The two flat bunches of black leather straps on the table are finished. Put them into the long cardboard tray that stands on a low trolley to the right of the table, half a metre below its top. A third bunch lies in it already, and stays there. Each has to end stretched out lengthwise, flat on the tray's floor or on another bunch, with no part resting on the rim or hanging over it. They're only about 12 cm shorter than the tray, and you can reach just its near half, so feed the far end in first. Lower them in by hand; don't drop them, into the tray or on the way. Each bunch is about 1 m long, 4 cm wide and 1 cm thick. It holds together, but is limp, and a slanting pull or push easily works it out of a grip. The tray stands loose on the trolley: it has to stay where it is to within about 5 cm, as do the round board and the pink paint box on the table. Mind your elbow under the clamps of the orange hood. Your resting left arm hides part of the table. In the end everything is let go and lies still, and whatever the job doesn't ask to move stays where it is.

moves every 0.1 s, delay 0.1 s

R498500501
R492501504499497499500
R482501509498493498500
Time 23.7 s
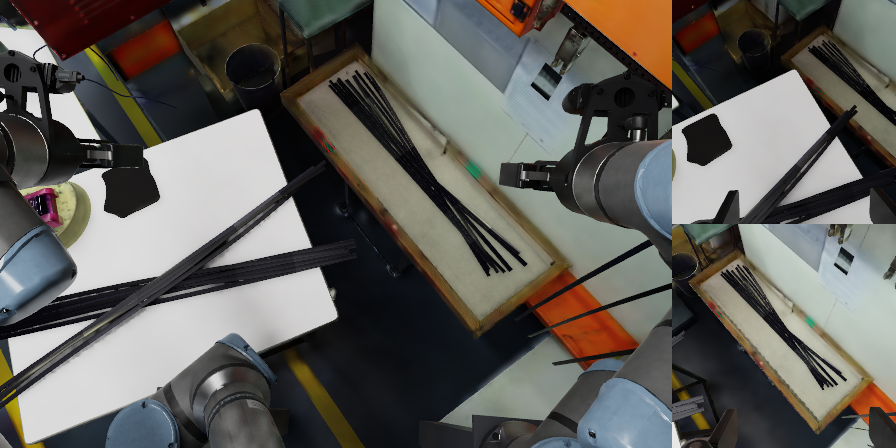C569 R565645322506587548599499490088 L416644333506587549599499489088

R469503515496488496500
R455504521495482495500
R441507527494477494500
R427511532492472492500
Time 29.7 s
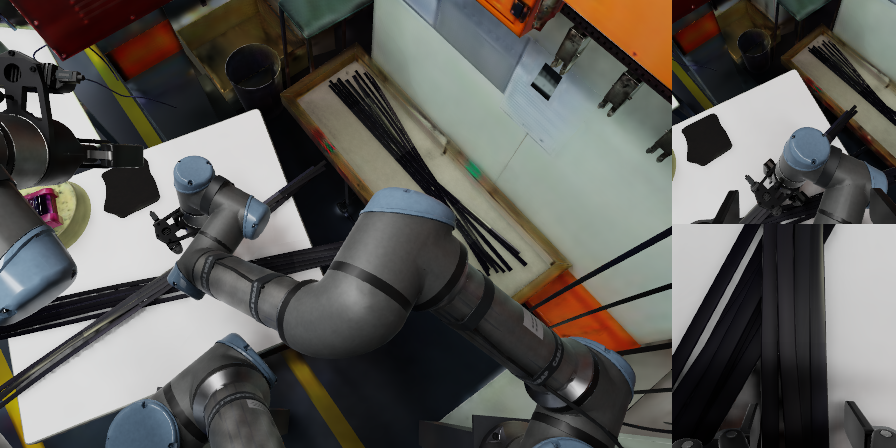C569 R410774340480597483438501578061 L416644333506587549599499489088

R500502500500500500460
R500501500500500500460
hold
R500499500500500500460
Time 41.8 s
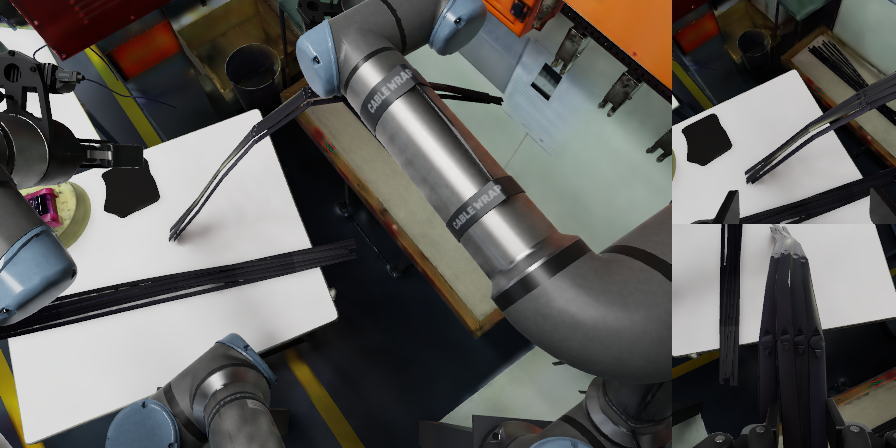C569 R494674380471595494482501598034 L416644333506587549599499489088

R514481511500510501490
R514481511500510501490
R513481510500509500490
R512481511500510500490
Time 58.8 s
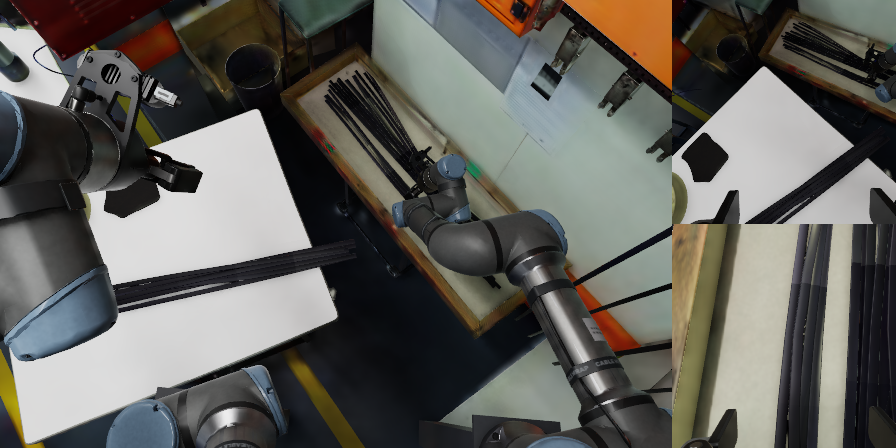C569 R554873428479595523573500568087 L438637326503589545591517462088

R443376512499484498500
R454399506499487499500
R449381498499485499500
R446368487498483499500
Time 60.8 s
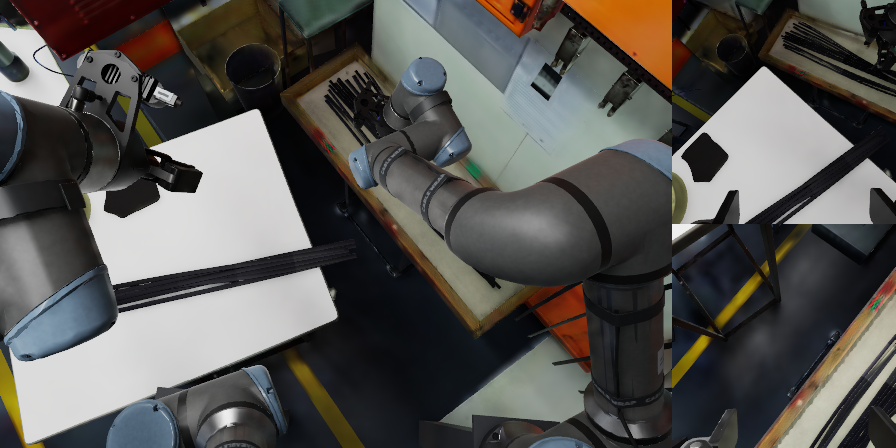C569 R515756395475597507526500597087 L438637326503589545591516462088

R499496495
R499499497
hold
hold
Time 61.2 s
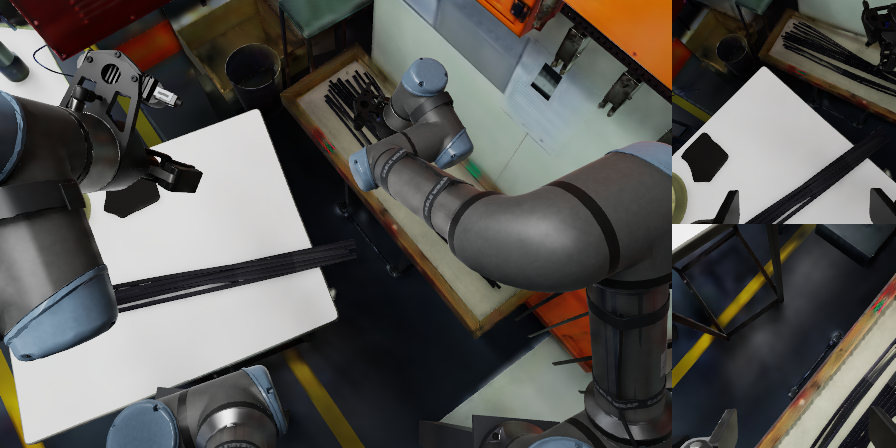C569 R515754393475597507525500597087 L438637326503589545591516462088

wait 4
R490501498
R463502491500497500500
R423505478500493500500
R378508460500488499500
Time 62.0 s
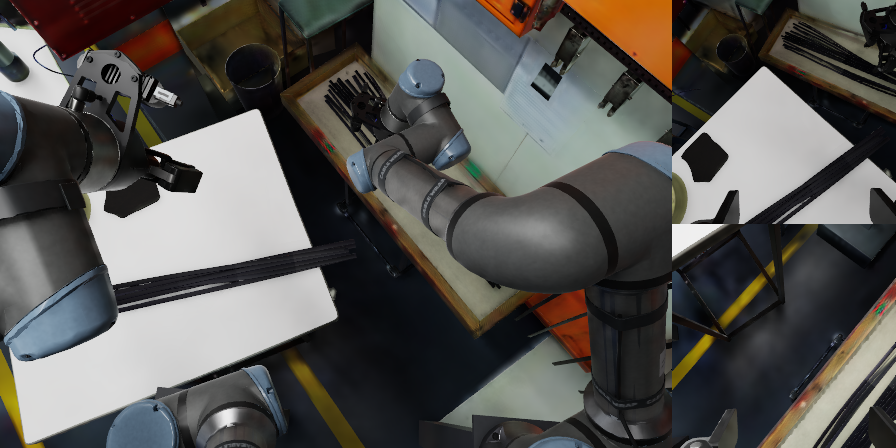C569 R511754392475597506524500597087 L438637326503589545591516462088

R392508464500489499500
R362511443500485499500
R396509454500489500500
R367511430500485500500
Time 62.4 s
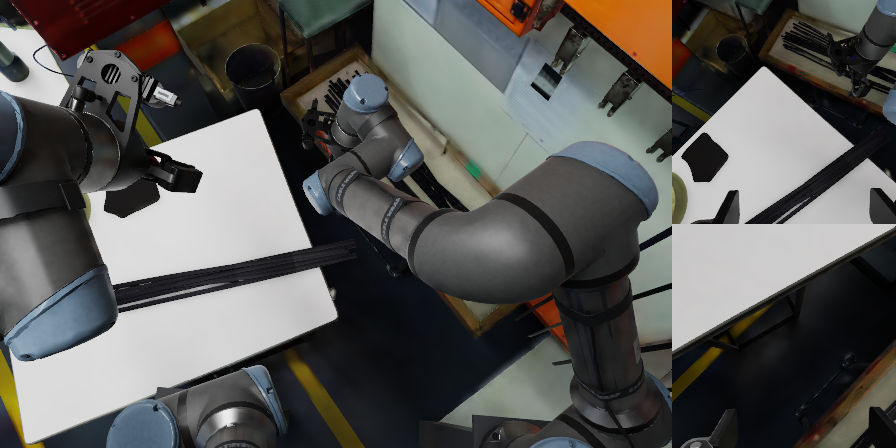C569 R484756383475597504514500599087 L438637326503589545591516462088

R398509444500489500500
R371511417500485500500
R402509433500489500500
R380512407500486500500
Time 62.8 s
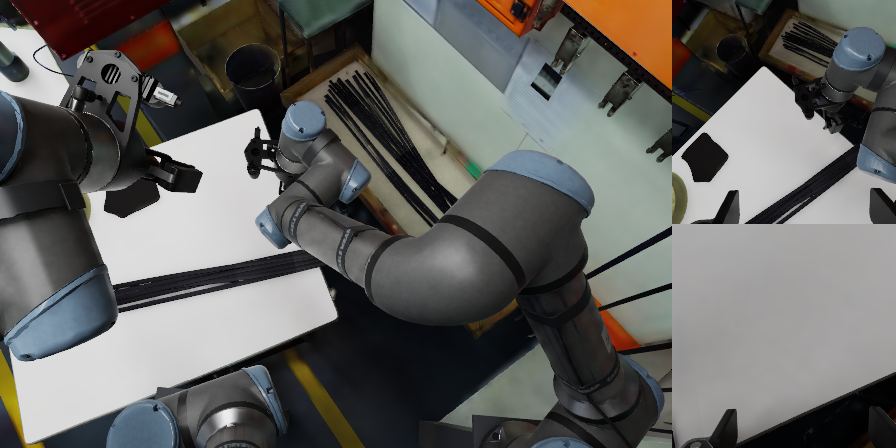C569 R456758368474597501503500600087 L438637326503589545591516462088

R410509426500489500500
R395511403500487500500
R422509425500490499500
R415510409500488499500
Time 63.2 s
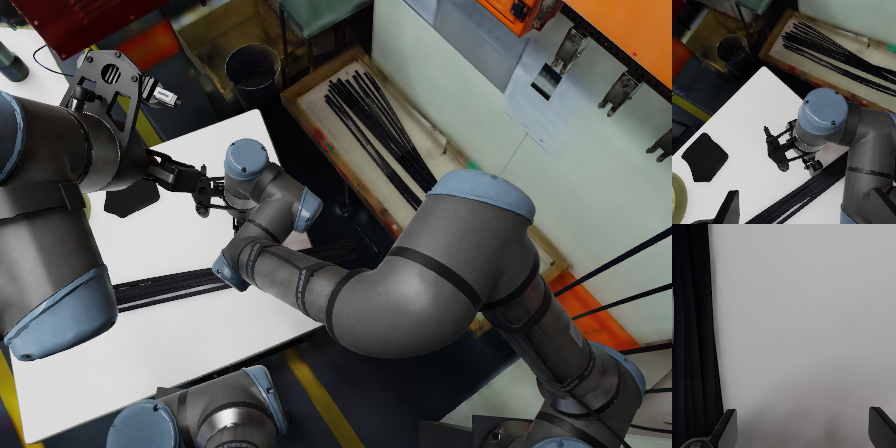C569 R430760348474597498493500600087 L438637326503589545591516462088

R420510407500488500500
R432509417500490500500
R452507439500493500500
R471505462500496500500
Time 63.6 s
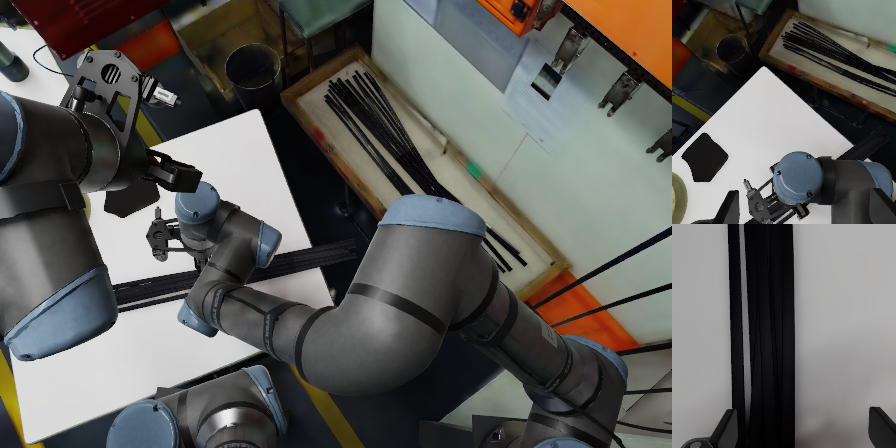C569 R411761327474597496483500599087 L438637326503589545591516462088

R485503480
R493503491
R497502496
R499502499
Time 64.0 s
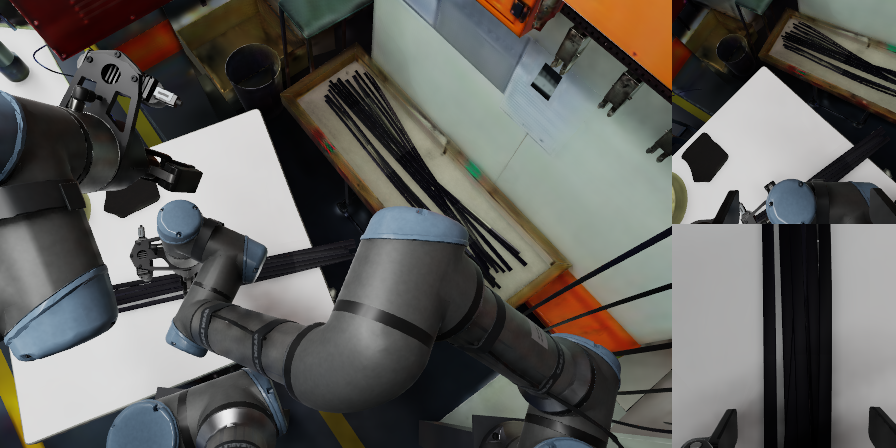C569 R406762320474597495480500598087 L438637326503589545591516462088

hold
R501501502
R501500502
R501500502
R501499502
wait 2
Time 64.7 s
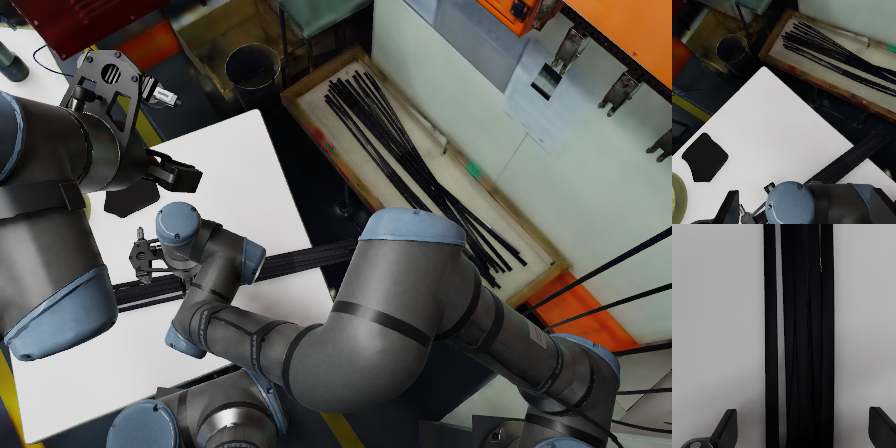C569 R406763320475597495481500598087 L438637326503589545591516462088

hold
hold
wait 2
R500505500500500500488
R500511500500499500488
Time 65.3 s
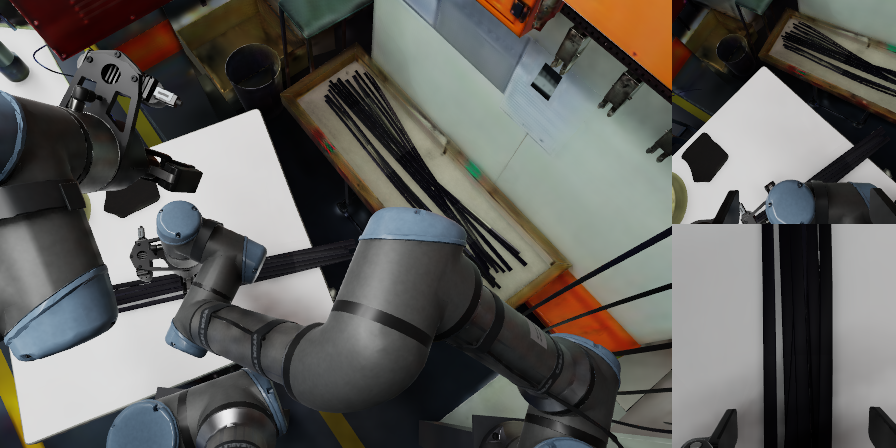C569 R406763320475597495481500598087 L438637326503589545591516462088

R501517501500499500488
R502522501
R502523501500499500494
R502523501
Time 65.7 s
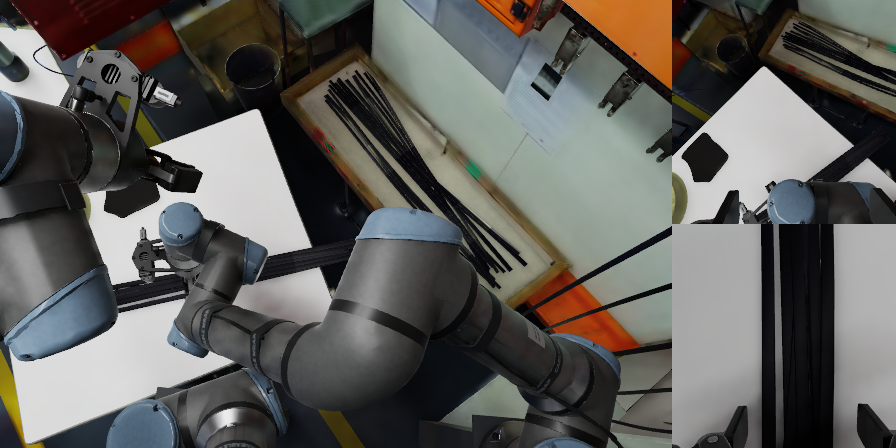C569 R406765321475597495480500598075 L438637326503589545591516462088

R502522501
R503517500
R502516500
R502515499
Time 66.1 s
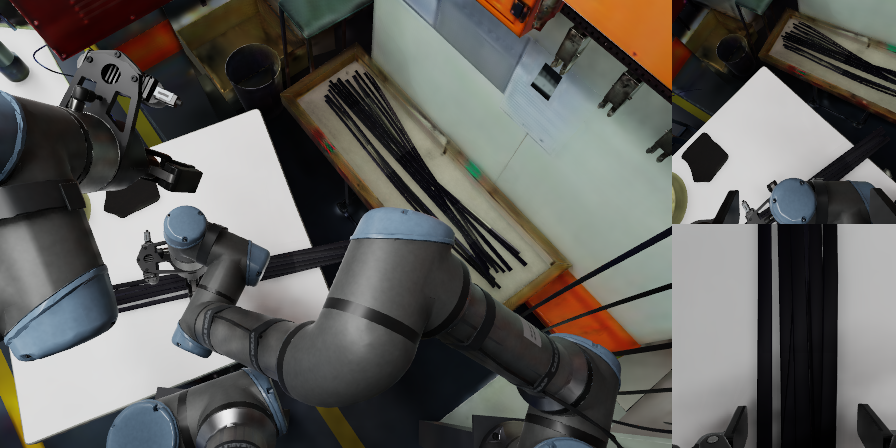C569 R406770321474597495479499598075 L438637326503589545591516462088

R502515499
R502513499
R502512499
R502509499
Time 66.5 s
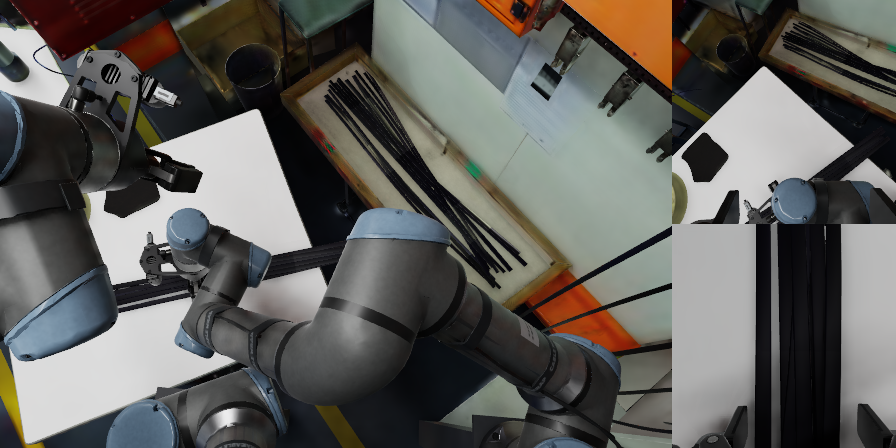C569 R406772321474597495479499598075 L438637326503589545591516462088

R501507499
R501505499499500500460
R501504499499500500460
R501504500499500500460
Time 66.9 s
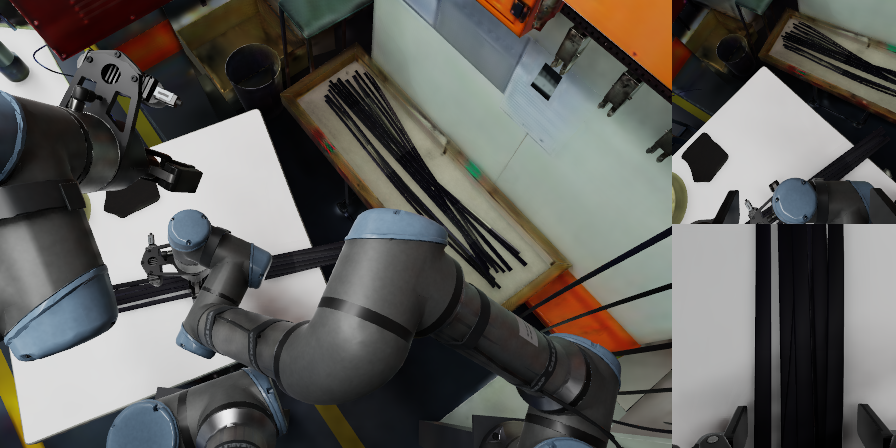C569 R406774321474597495479500598075 L438637326503589545591516462088

R501503500
R501502500500500500460
R500501500500500500460
R500501500500500500460
